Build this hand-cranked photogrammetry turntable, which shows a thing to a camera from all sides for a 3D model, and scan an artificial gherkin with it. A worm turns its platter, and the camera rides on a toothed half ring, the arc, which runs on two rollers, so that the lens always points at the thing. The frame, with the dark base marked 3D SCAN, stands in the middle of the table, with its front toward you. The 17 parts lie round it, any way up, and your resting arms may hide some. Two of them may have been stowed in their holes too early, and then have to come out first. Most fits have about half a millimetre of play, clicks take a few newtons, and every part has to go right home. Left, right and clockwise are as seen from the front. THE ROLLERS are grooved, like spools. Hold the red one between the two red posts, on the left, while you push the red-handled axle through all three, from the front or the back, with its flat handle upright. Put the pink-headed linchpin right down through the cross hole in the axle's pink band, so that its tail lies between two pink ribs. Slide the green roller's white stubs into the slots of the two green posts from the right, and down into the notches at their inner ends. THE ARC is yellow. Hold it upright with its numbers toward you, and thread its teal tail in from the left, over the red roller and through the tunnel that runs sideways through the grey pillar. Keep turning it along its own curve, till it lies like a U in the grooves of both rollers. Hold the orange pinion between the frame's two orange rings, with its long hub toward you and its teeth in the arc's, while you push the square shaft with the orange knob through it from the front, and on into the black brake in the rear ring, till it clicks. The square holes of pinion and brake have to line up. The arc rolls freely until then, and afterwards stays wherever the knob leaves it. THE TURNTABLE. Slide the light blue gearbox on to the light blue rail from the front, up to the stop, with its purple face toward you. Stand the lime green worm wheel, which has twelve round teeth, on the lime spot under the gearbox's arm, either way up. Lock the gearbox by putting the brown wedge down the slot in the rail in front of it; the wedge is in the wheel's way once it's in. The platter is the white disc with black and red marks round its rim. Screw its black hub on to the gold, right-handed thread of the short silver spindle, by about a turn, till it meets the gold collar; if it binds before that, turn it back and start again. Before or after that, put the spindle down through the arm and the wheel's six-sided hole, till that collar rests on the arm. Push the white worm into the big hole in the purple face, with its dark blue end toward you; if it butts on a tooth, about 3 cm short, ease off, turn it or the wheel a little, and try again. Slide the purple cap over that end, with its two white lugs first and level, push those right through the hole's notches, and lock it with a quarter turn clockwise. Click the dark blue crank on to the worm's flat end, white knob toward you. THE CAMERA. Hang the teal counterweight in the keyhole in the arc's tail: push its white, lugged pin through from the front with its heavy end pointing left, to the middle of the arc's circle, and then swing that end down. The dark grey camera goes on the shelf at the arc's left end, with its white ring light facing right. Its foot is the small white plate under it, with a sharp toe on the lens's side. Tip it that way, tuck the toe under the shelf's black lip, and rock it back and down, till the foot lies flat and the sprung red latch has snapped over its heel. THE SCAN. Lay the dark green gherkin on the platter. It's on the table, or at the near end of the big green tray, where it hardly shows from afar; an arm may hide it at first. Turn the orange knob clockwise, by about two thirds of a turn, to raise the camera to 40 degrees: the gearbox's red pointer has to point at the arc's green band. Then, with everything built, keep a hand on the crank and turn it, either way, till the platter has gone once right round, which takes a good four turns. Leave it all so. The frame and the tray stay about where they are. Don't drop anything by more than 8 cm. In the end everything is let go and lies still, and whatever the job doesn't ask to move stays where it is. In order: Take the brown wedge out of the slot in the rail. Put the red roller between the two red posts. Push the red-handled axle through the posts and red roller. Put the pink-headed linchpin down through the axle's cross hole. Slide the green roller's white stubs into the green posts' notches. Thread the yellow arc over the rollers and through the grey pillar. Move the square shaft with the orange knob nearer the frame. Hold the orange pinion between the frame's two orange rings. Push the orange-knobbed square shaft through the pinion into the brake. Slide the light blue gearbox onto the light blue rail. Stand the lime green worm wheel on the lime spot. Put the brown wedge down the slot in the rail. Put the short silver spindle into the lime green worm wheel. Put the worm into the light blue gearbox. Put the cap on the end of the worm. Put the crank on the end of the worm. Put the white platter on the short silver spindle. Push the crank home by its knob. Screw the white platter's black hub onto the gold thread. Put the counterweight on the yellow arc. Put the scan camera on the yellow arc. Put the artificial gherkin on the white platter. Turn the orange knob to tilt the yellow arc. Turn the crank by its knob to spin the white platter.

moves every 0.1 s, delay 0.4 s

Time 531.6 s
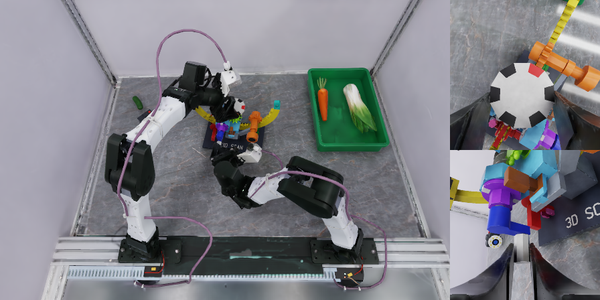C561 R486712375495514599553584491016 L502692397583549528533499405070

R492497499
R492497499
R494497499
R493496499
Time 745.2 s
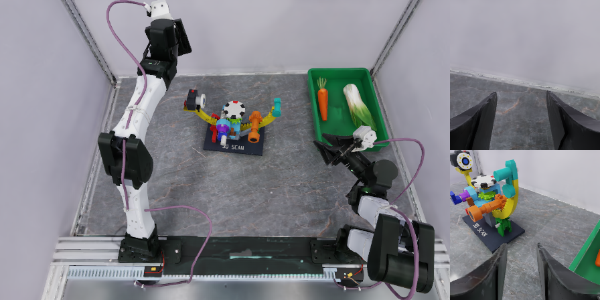C561 R564686363437485576577500564033 L451660442490525596598484514057

L473530503497489499500
L472530501496489499500
L469535500496489499500
L473528501497490499500
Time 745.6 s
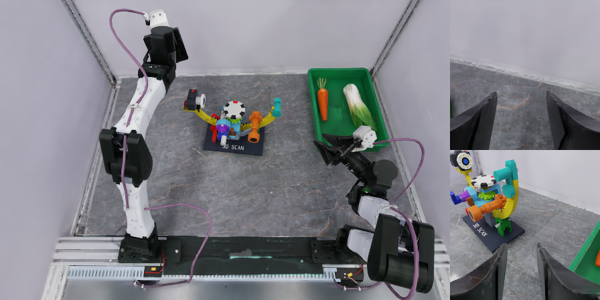C561 R564686363437485576577500564033 L446670443484531594597487521057

L471531499497490500500
L472531498497490500500
L469536496496489500500
L473526498497490500500
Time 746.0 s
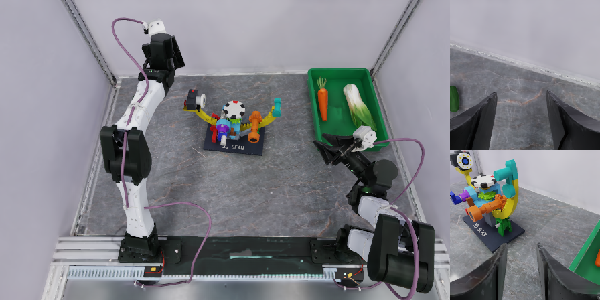C561 R564686363437485576577500564033 L440680443478536591596490527057

L471527497497490500500
L470529495497490500500
L467535492496489500500
L471528494497490500500
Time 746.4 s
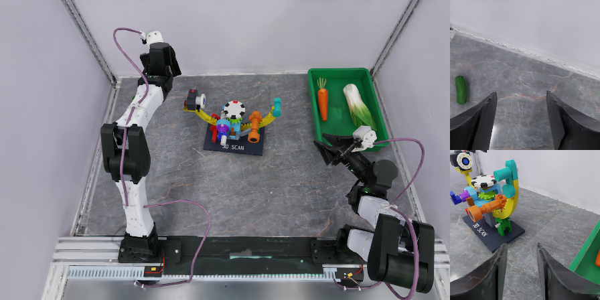C561 R564686363437485576577500564033 L435690442473541587594494532057

L470528493498490500500
L470528492498491500500
L466533490498490500500
L471524492499491500500
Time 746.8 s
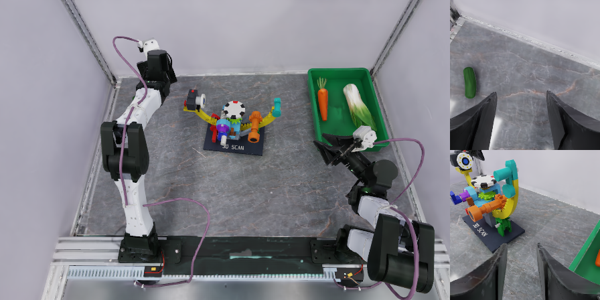C561 R564686363437485576577500564033 L428700440468546583593497537057

L469525492499491500500
L469526491500491500500
L466528489500491500500
L470525491500492500500
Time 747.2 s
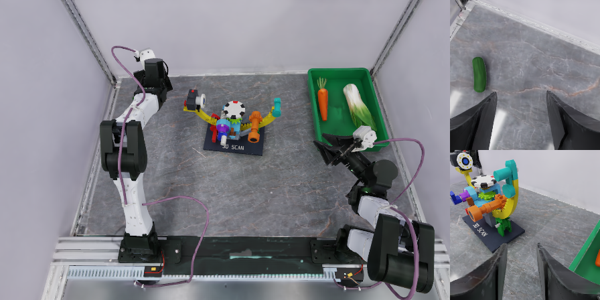C561 R564686363437485576577500564033 L422709438464549579591500542057

L471520492500493500500
L476514494502494500500
L478511495503495500500
L479512494502495500500
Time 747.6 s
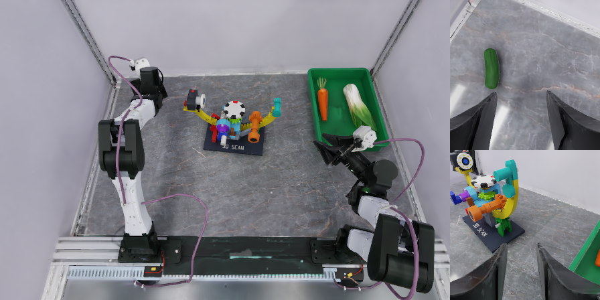C561 R564686363437485576577500564033 L415718435460552576589501546057

L481510496502496500500
L484509496501496500500
L486508496501497500500
L486508496
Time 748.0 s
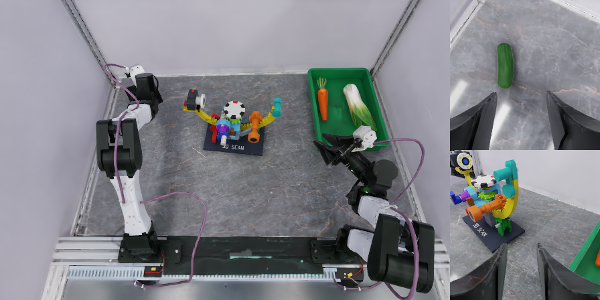C561 R564686363437485576577500564033 L409722433457551575587501549057

L486509495
L486509495
L488508496
L491506497
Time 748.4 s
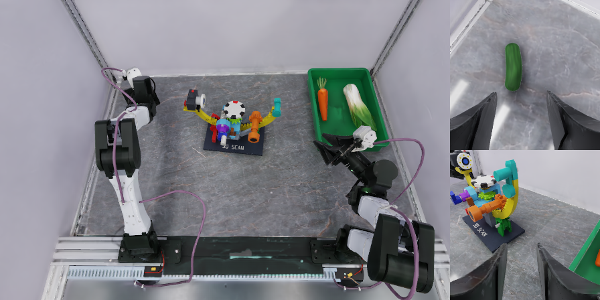C561 R564686363437485576577500564033 L407724433456551574586500551057

L493504498
L494503497
L493503497
L494503497
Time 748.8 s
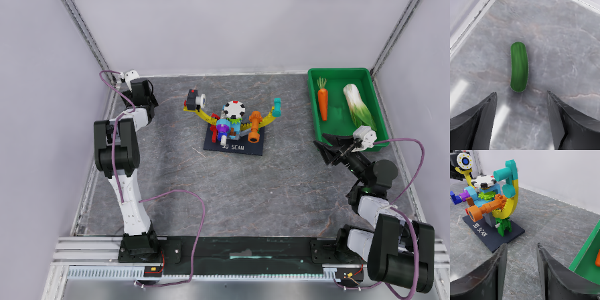C561 R564686363437485576577500564033 L405725432456550574586500551057

L495501498
L498500499
hold
hold
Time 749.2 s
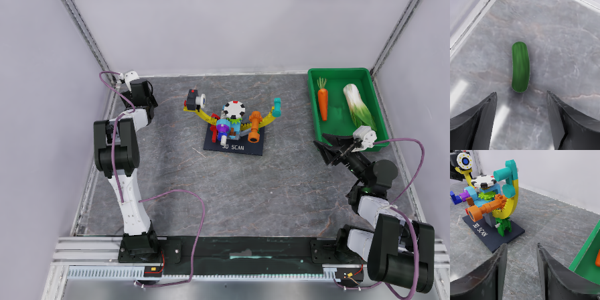C561 R564686363437485576577500564033 L404726432455550574586500552057

hold
L498505506500498500485
L495510511500498500485
L493513515500497500489
L492507518502497500500
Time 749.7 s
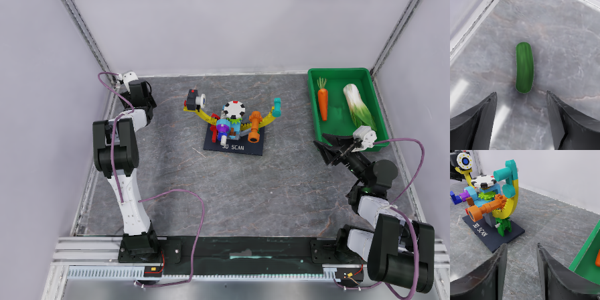C561 R564686363437485576577500564033 L403726431455550574585500552057

L492497515503497500500
L491492514504497500500
L491491513504497500500
L492494513504498500500
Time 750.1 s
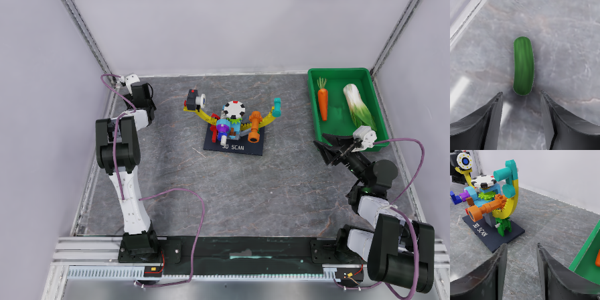C561 R564686363437485576577500564033 L403733433455553572585502552043

L492497512503498500500
L493497512503498500500
L493497513503499500500
L494498510
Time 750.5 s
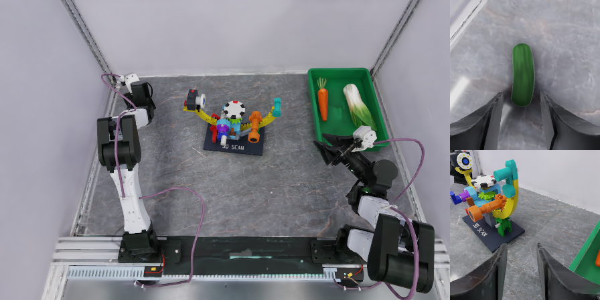C561 R564686363437485576577500564033 L401734436454552572585501553043

L496498507
L497498505
L498498504
L498498504
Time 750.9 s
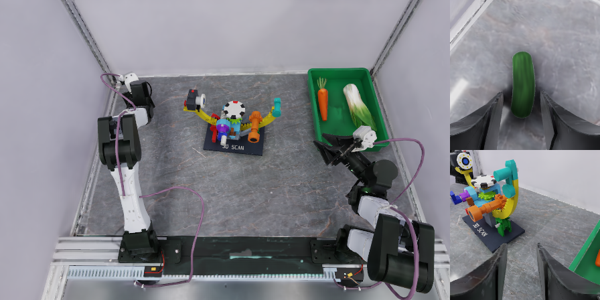C561 R564686363437485576577500564033 L400734438453550573584500554043

L498498504
L499498503
L500498502
hold
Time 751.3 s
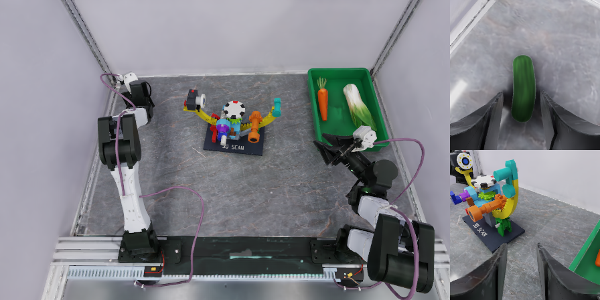C561 R564686363437485576577500564033 L399734439453550573584500554043

hold
hold
hold
L501499500500500500466
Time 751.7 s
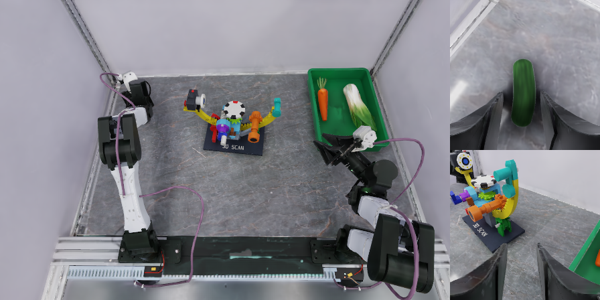C561 R564686363437485576577500564033 L399734440453550573584500554043

L500499500500500500466
L500498500500500500477
L500498500500500500478
L500498500500500500478
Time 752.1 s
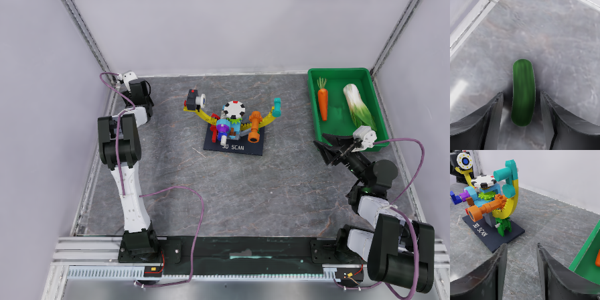C561 R564686363437485576577500564033 L399734439453550573584500554032

L500498500501500500478
hold
hold
hold
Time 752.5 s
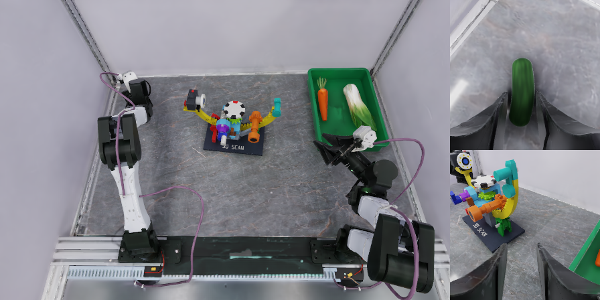C561 R564686363437485576577500564033 L399734439453551572584500554032

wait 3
L500487500
L500475500
L517458505501504501490
L535442510502508501490
L550429514504512502490
L544439512505510502490
L549444508504512502490
L548451503501512502490
L554449500499513502490
L560442498500514502490
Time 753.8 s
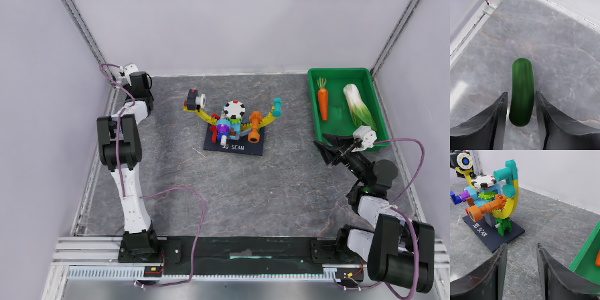C561 R564686363437485576577500564033 L407721443458548577587499548032

L567437495501515502490
L570439489501516502490
L567445485500516502490
L558455481498514502490
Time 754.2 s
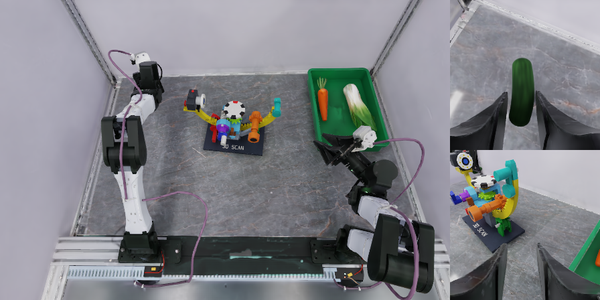C561 R564686363437485576577500564033 L421711444466548581592500539032

L550462481498512502490
L545466480498511501490
L531473484499508501490
L531471482499508501490
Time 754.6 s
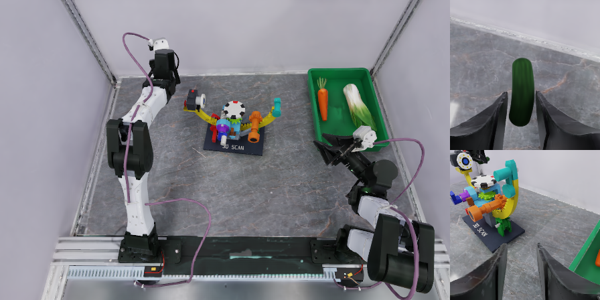C561 R564686363437485576577500564033 L442697442479547586597500524032

L534469480500509501490
L541465478500510501490
L535467481501509501490
L535467479501509501490
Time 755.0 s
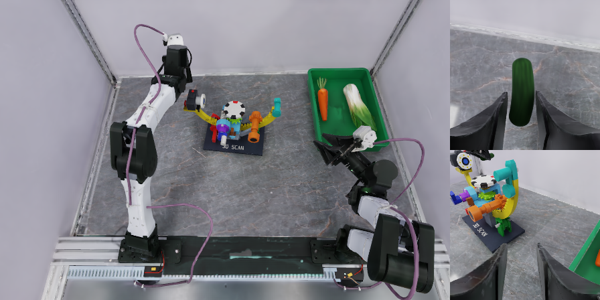C561 R564686363437485576577500564033 L453692438486549586599500516032

L533470476500509501490
L538471472499511501490
L529473478500509501490
L533472475501510500490
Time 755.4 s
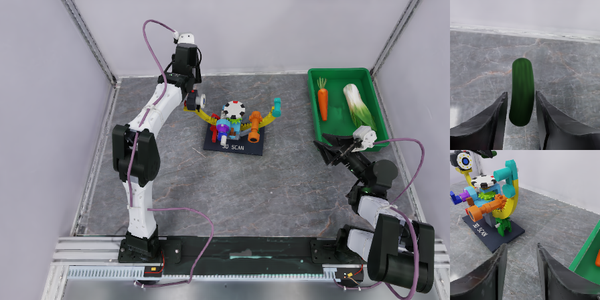C561 R564686363437485576577500564033 L464687434494550586600501507032

L533474473501510500490
L537474468500511501490
L530478473500509501490
L530482470500510501490
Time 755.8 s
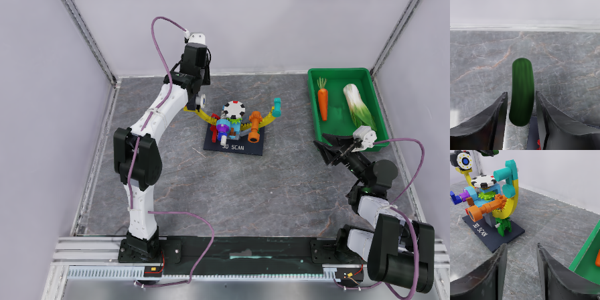C561 R564686363437485576577500564033 L473684428500552585600501499032

L529485468499511501490
L533487463499513501490
L524489469499510501490
L527495466499512501490
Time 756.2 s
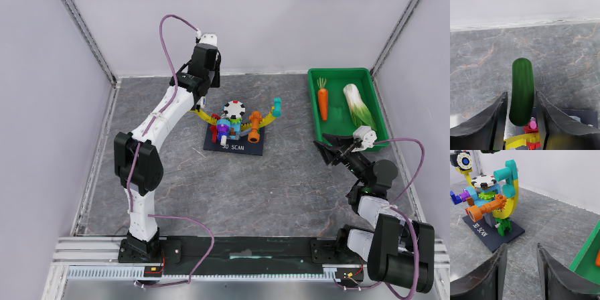C561 R564686363437485576577500564033 L483680422508552585600501490032

L526500464499512501490
L529504459500514501490
L525497468502512500490
L523495472504512498490
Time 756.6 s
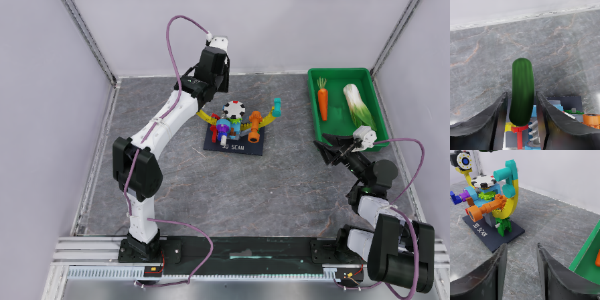C561 R564686363437485576577500564033 L491677414517552584598500481032

L517495478506511497490
L515500477505510498490
L515499480506510498490
L515492487506508497490
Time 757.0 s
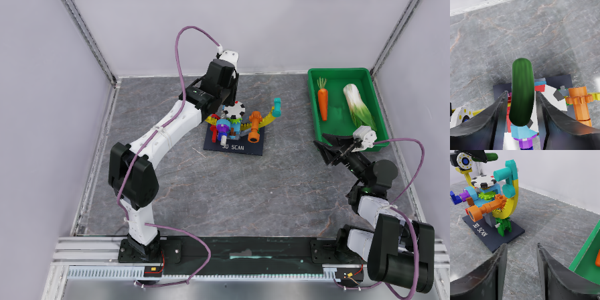C561 R564686363437485576577500564033 L497681404525555580595501470032

L512492491505506497490
L508493496505504498490
L506496497504503498490
L506499496504503499490
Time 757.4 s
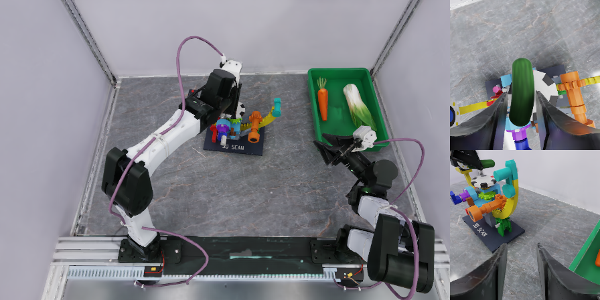C561 R564686363437485576577500564033 L499685398530555578593500464032

L506499496504502499490
L505499496504502499490
L505499497503502499490
L506499497503502499490
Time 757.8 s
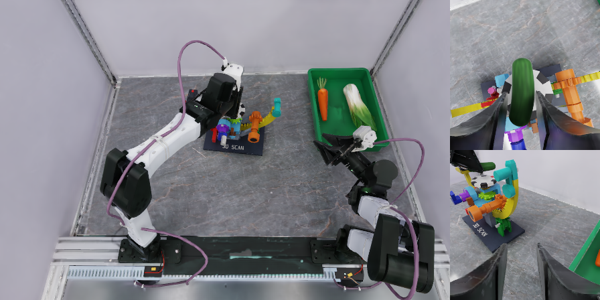C561 R564686363437485576577500564033 L500687398532553578593500462032

L506496497504502499490
L505495497503502499490
L505495496503502499490
L505493496503502499490
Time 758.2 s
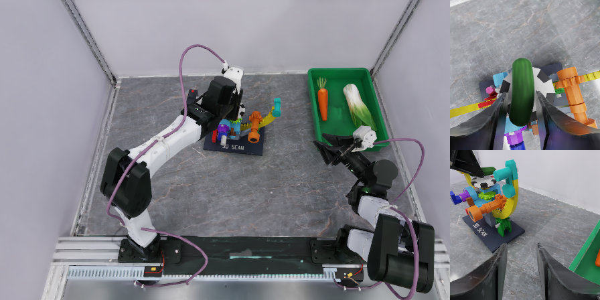C561 R564686363437485576577500564033 L500689398532553579593500462032

L505493496503502499490
L505493496503502500490
L504492496502502500490
L503493498
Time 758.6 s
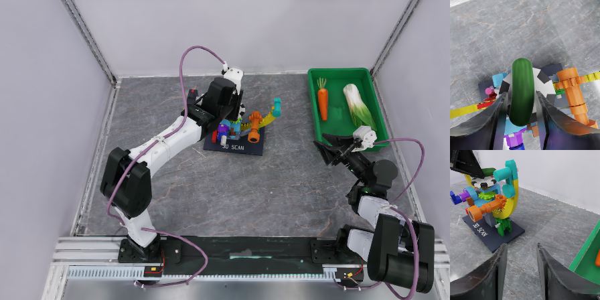C561 R564686363437485576577500564033 L500690398532552579593500462032

L500495499
hold
hold
hold
